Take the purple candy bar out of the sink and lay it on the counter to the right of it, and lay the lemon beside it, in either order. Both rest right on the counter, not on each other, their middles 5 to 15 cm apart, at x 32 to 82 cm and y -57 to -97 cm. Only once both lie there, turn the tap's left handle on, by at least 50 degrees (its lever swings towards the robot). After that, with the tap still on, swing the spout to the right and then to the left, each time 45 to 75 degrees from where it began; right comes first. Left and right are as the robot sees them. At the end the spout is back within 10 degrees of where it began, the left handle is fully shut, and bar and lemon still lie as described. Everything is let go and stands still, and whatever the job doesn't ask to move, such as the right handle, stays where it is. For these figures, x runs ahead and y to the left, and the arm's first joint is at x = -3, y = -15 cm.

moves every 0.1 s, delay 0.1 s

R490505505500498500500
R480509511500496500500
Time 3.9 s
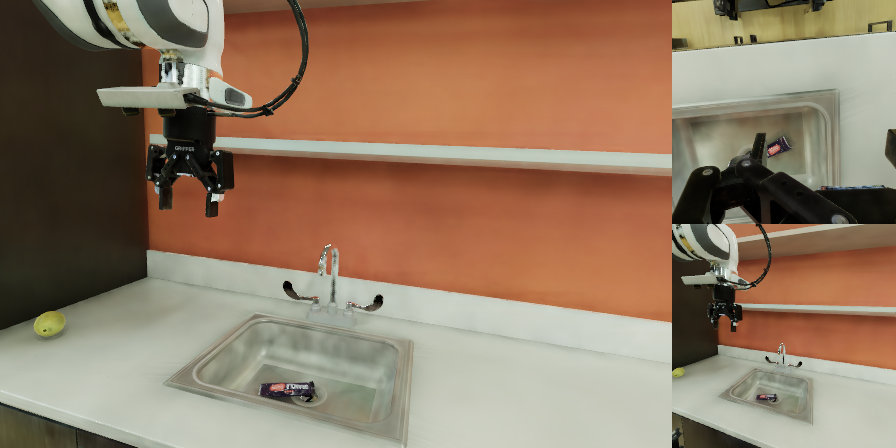C509 R441525379497600498405497532087e416440265

R461518521500493500500
R446525530501491500500
R431533537501489500500
R424537541501488501500
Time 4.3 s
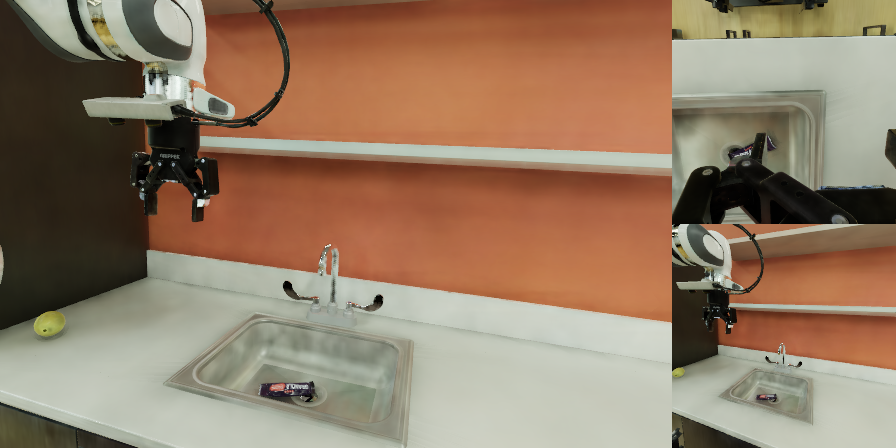C509 R429530386498600498402499522087e417438271

R420539543500488501500
R420539545500488501500
R420537547500488501500
R419536549500488502500
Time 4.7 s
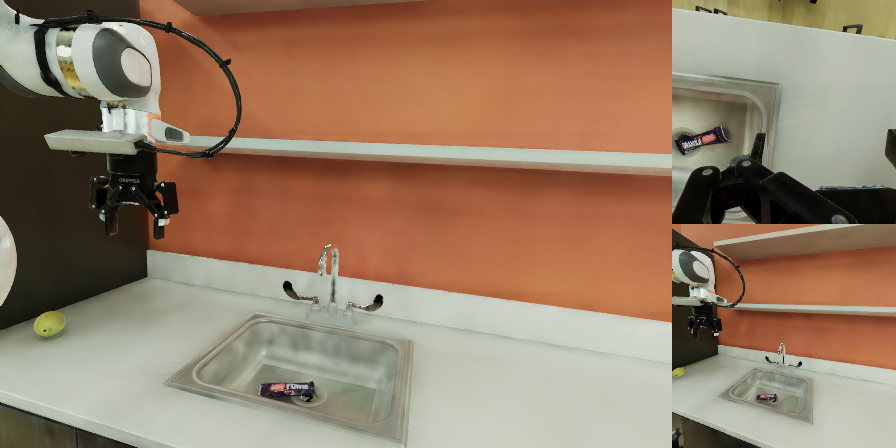C509 R405542397500600499400500507087e417436285

R418537550500488502500
R418537550499488502500
R418538551499488501500
R420538552500488500500
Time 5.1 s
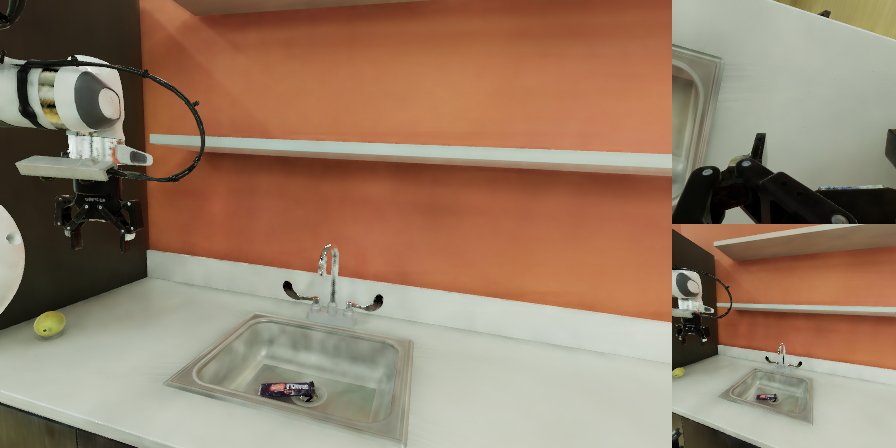C509 R381552408498600499400498492087e414437305

R421539554500488499500
R421540554500488499500
R421543554501488499500
R422546554501488499500
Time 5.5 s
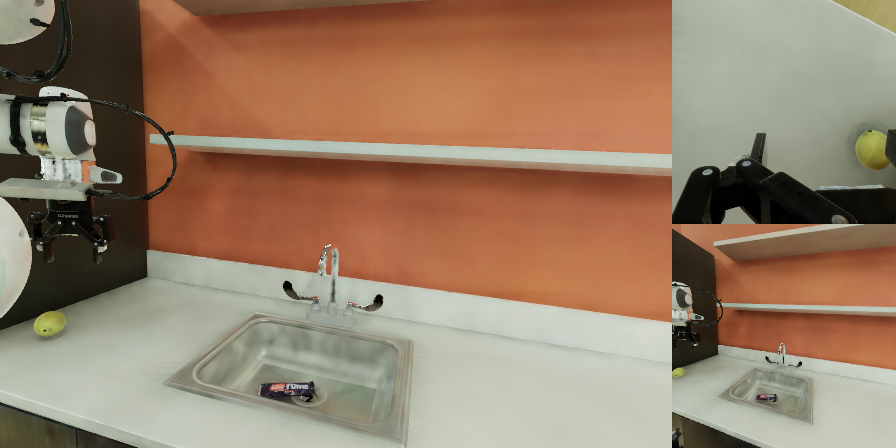C509 R358563420499600499402499478087e409445326

R425552552501488499500
R428558550501487499500
R439560544501488499500
R449560540501488499500
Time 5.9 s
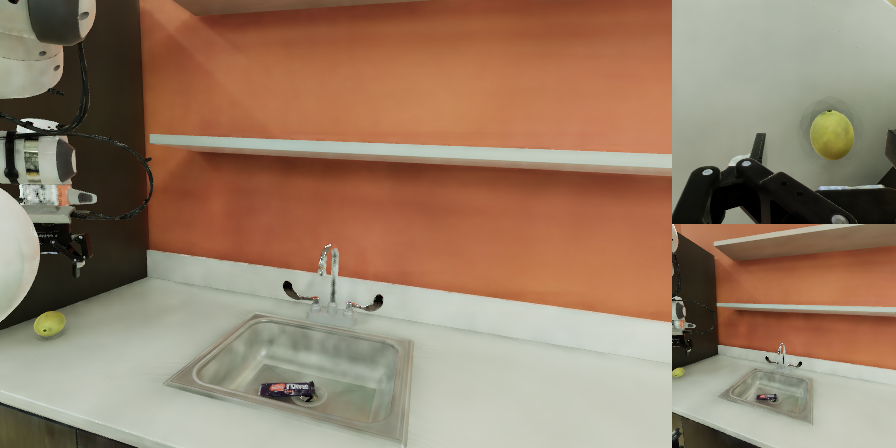C509 R337579431499600499407499464087e401458344

R465550532501490499500
R477539527502492499500
R488522521502494499500
R494508516503496499500
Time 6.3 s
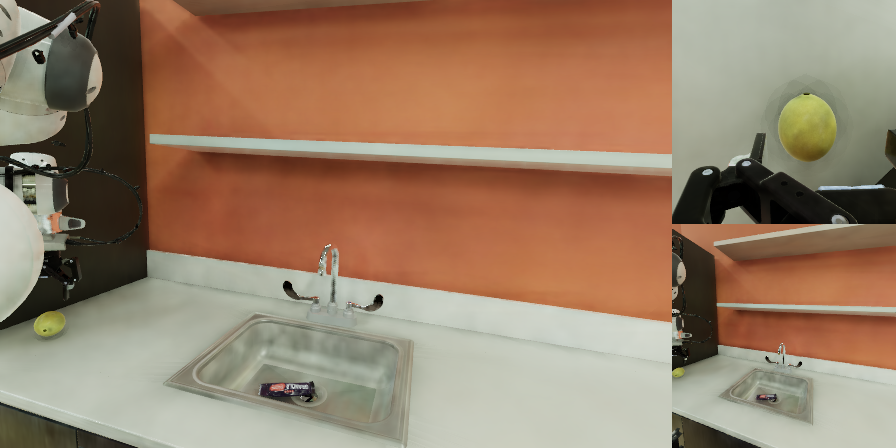C509 R328593436500600498410499457087e395471354

R498499513503497499500
R500495510503498499500
R501495507
R501497506
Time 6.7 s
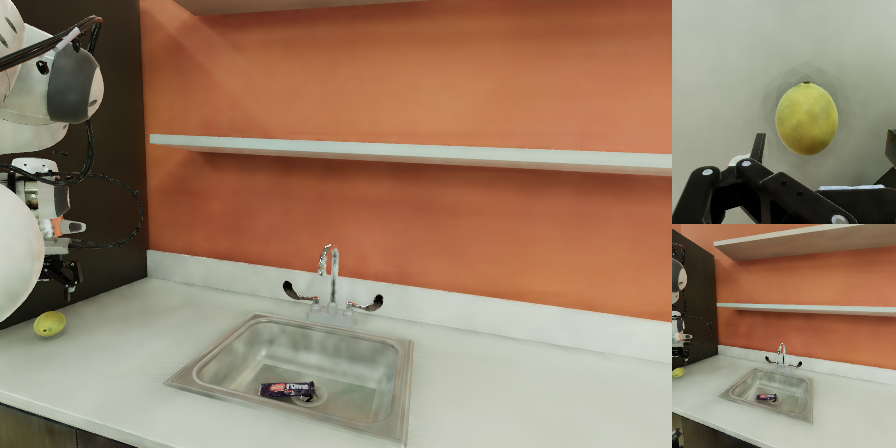C509 R327594438499600499410499456087e394474356

R501498504
R501499502
hold
hold
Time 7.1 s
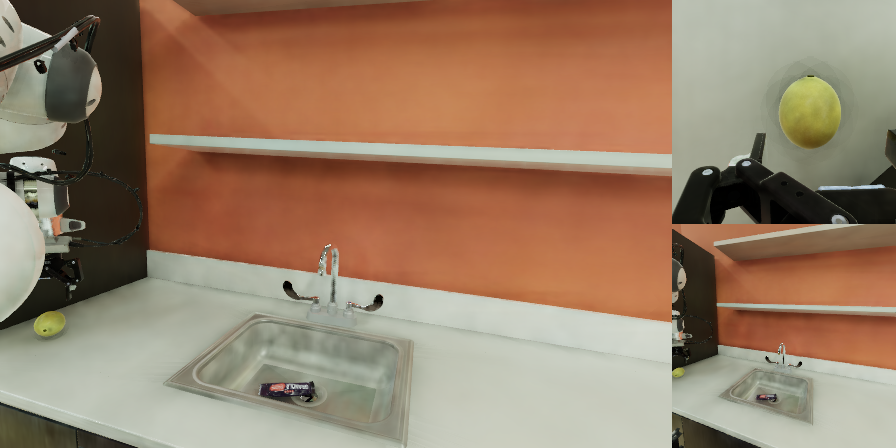C509 R327593439500600500411500455087e393474356

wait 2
R502511499
R504523499
R504535498
R503544497
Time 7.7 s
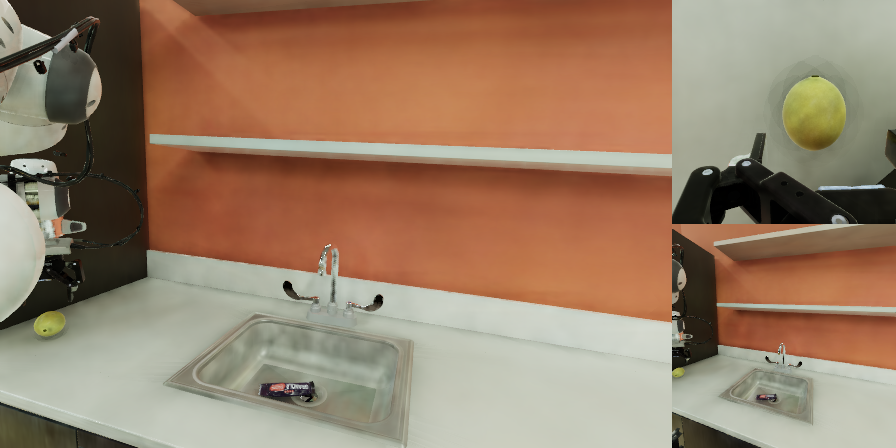C509 R328597440501600501411501455087e393475356

R501544497
R499539498
R498525499
R497513501
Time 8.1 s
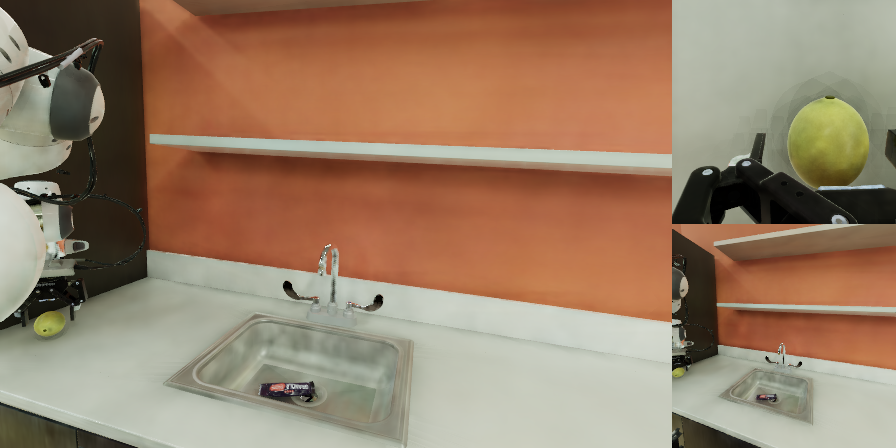C509 R329609438501600500411500454087e392480359

R497504502
R498500502
R498500502500501500460
R499501501500501500460
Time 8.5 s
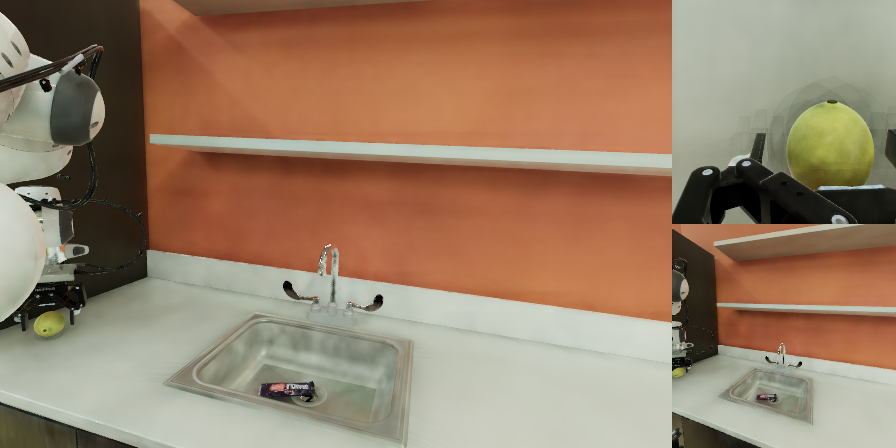C509 R328609439500600500411500454085e391481359

R499502500500501500460
R499502500499501500460
R499502500499501500460
R499502500499501500460
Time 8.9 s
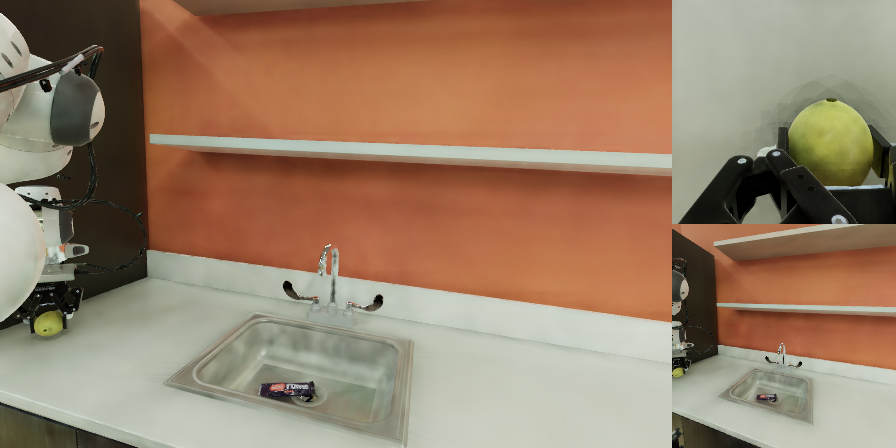C509 R328609439500600501411500454052e391481359

R500503498499501500460
R500502498499501500460
R500502498499501500460
R500502498
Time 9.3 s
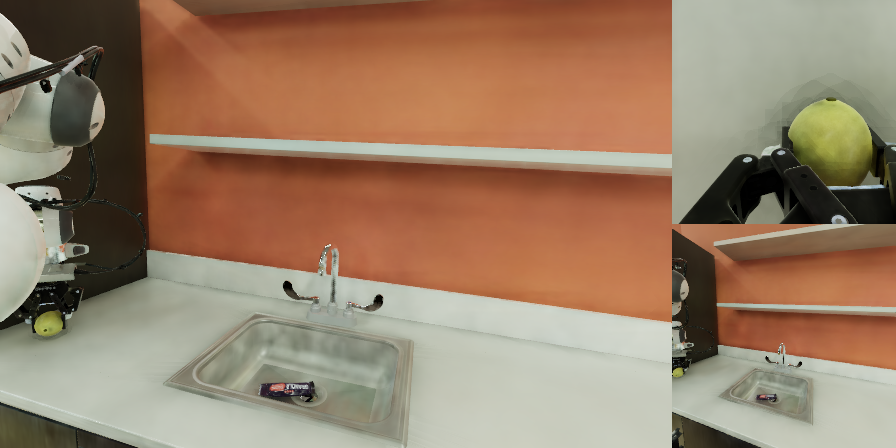C509 R328609439500600501411500455052e391482359

R500502498
R500502498
R500502498
R500502498
R500501498
R500501498
R500501498
R500501498
R500501498
R500501498
R500501498
R503490498500501500490
R505478498500503500490
R520460495500506500490
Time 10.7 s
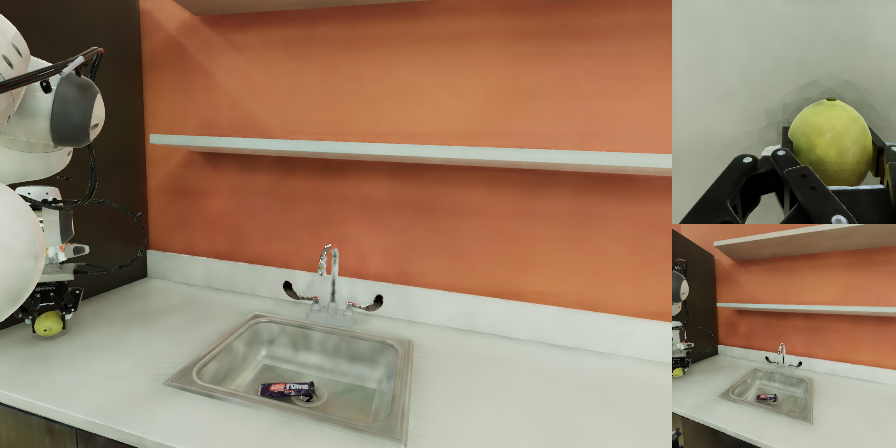C509 R328609439500600500410500456052e392480359

R534442491500508500490
R560440484500510501490
R580445475499511501490
R595459466499511501490
